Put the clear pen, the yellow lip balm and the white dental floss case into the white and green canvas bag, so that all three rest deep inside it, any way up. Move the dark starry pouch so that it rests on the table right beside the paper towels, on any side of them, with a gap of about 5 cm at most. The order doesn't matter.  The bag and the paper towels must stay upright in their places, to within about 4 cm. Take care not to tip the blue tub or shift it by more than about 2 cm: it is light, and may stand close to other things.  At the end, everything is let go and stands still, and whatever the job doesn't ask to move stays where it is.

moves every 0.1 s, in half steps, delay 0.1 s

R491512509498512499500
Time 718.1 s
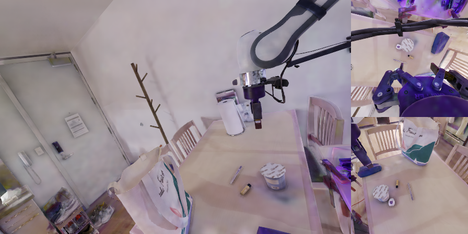C514 R560578395485599496461491408088e653476319

R485526517497524496500
R468552538495548496500
R454574553494566495500
R444588564491578491500
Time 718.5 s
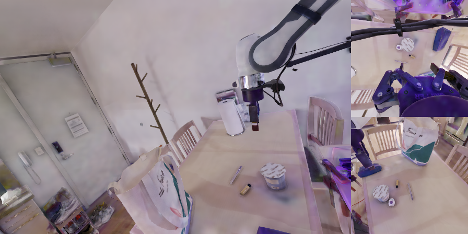C514 R558583398484599498445489417088e646474323

R442596569490584488500
R442594574491586487500
R442592574490588488500
R443588570490588488500
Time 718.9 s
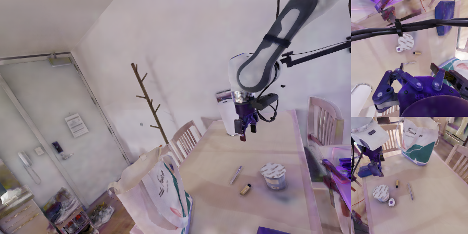C514 R550596407488599499415490448088e628470334

R444584569489588490500
R449578564493588492500
R450574562495590491500
R452568557495590491500
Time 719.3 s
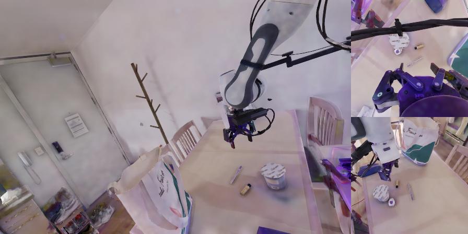C514 R543607415493600499401493490088e611472345

R454566553496590494500
R450574558496590494500
R444584560498590495500
R446590556498586495500
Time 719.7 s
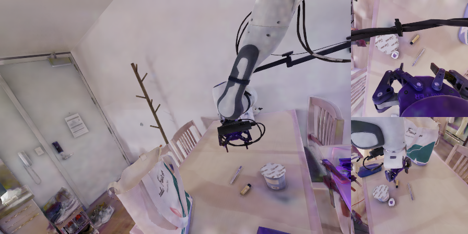C514 R539615421496600500405496529088e600476352

R449594551498584495500
R459588542498566495500
R468580538498550495500
R477566529499530497500
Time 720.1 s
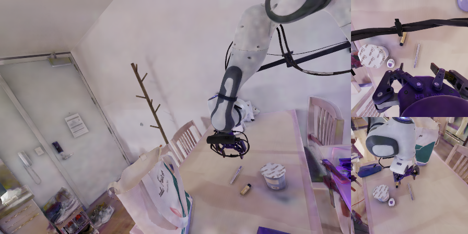C514 R532630427499600500424499565088e586484361

R484556523501518498500
R488540516500510500500
R491530509500508500500
R492516507
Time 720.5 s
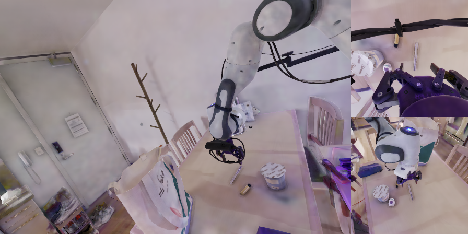C514 R531637430500600500428500570088e580489364

R494508504
R492502503
R495500502
R495500502
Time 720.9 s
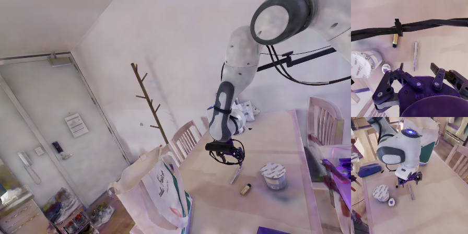C514 R530638430501600500428500570088e579490365

R496500500
hold
hold
hold
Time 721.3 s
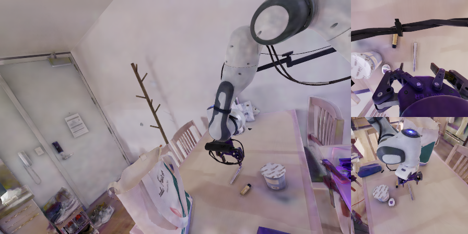C514 R530638430500600500430500571088e579490365

hold
hold
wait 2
R501524503502500501460
R501546503500500500460
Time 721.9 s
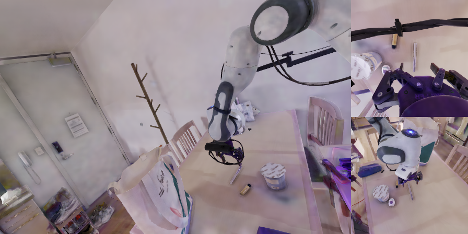C514 R530638430500600500430500571086e578492365

R499568502500500500460
R498582499500498500462
R496574500500496500471
R493564501499496502481
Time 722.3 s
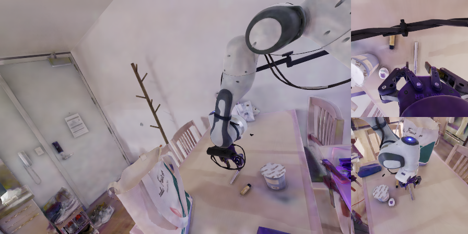C514 R530647430501600501431500573053e575495367

R492544503497496501490
R492530503496496503500
R495516502496494503500
R495506502498494504500
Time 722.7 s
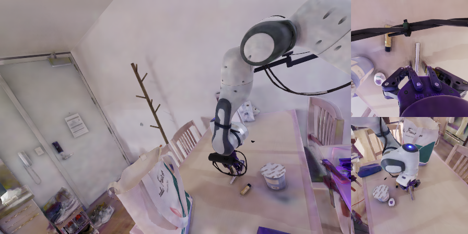C514 R530654431502600501432500573038e571500370

R496502500498494504500
R496500498498496504500
R497500496496496503493
R497502496496496503493
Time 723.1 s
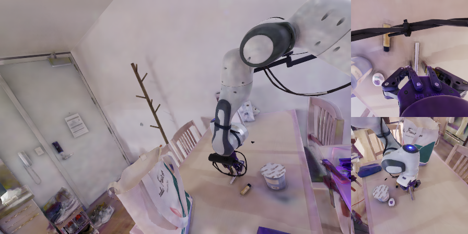C514 R530655431501600502431500573037e571501370

R497502496496496503463
R499500497498498504469
R501500498499498502471
R501498498500500500481
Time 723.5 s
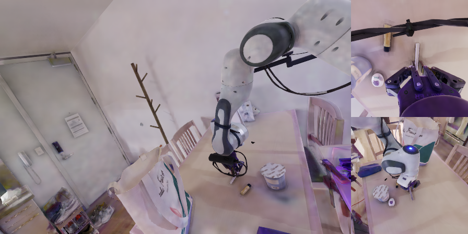C514 R530655431500600500430500571010e572501371

R499498497500500500490
R499498497500500500491
R499498497500500500491
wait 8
R501472498
R501444498
R489392495
R484348488
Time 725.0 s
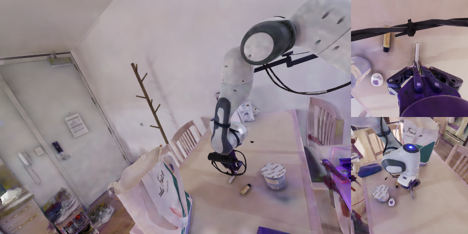C514 R527651431498600501430498571009e574498369

R461322474497500501491
R447314463497502505491
R435322455497502505491
R432332453497502505491
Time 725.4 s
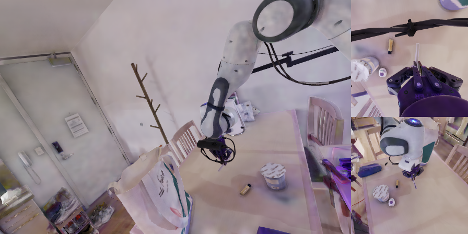C514 R516624428494600500429496570009e581487360

R425342457498502504491
R419346465500502504491
R417348470500504504491
R413348473500504504491
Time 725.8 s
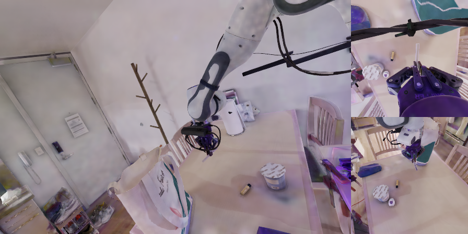C514 R502600420487599498428492569009e588480352

R406354474500504504491
R396360471500504504491
R382376469500504504491
R370388465500504504491
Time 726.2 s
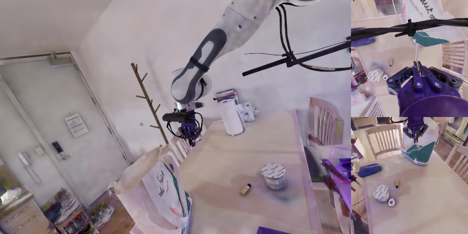C514 R485577413481598497429488569009e590478349

R356410463500504504491
R341428465500504504491
R328456465500504504491
R317474464498506504491
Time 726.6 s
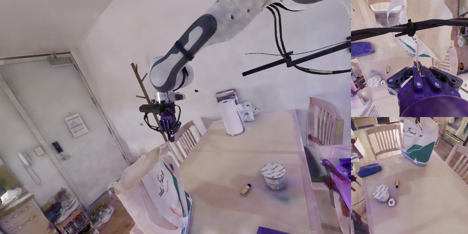C514 R464561404475597497429483568009e583482348

R316492466498506504491
R317504469498506504491
R342512476498506504491
R365514485499506502491
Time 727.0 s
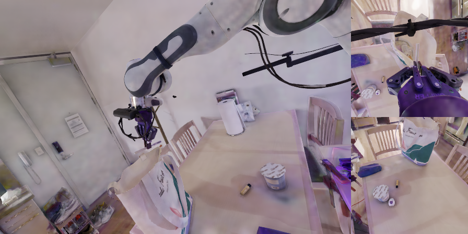C514 R439558395470595496429481568009e570492350

R400514496
R423512503500506500491
R444510506
R459510507
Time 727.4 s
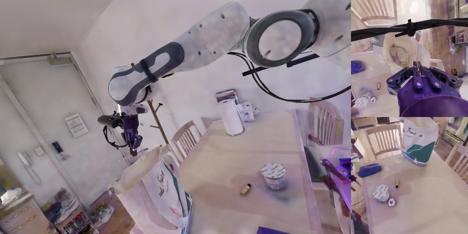C514 R427559393469595496429480568009e560503351

R474510507498506499491
R485510508498506499491
R493512510499506497491
R497512510499506497491
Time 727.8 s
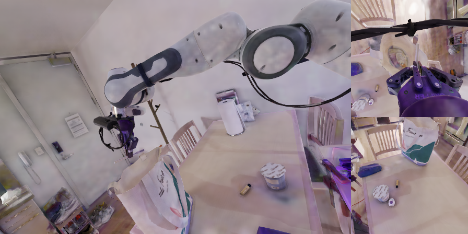C514 R424558393468595496429479568009e557507352

R500512509497506496491
R500514509497506496491
R500512509499506497491
R498510508
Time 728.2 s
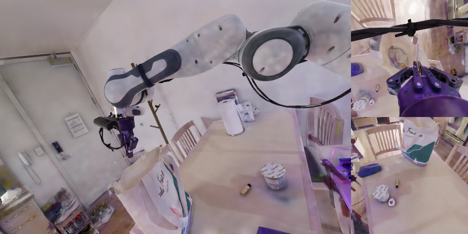C514 R424559393469595496430480569009e556508352

R498504504
hold
hold
hold
